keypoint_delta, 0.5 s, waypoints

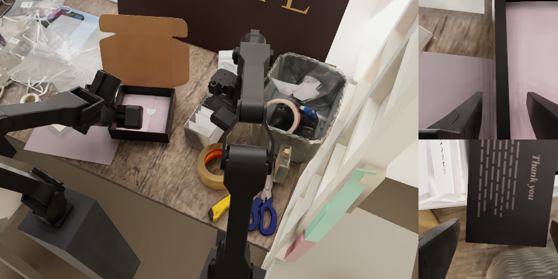R 70 793 553, -13 98 13, 57 -3 82, 67. L -262 842 574, 6 84 54, 100 -1 -9, 32. Camera 882, 0 86 51, 100 0 0

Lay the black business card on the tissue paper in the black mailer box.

R500500500510500513490501486 L500500500483500502517500498
